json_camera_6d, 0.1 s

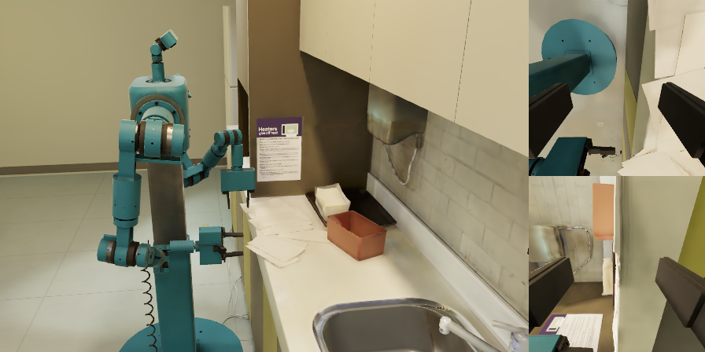R -93 260 1847, 99 -3 13, -2 94 33, 72. L -110 122 2046, 1 95 30, 99 -5 14, 72. Camera 884, 0 -94 -34
{"right": {"position": [-0.093, 0.260, 1.847], "rotation": [0.132, 0.331, -0.934, -0.016, 0.943, 0.332], "gripper": 0.072}, "left": {"position": [-0.110, 0.122, 2.046], "rotation": [-0.144, -0.294, 0.945, 0.990, -0.049, 0.135], "gripper": 0.072}}

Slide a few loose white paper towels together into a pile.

{"right": {"position": [-0.092, 0.262, 1.848], "rotation": [0.132, 0.331, -0.934, -0.008, 0.943, 0.333], "gripper": 0.072}, "left": {"position": [-0.109, 0.122, 2.044], "rotation": [-0.144, -0.288, 0.947, 0.990, -0.051, 0.135], "gripper": 0.072}}
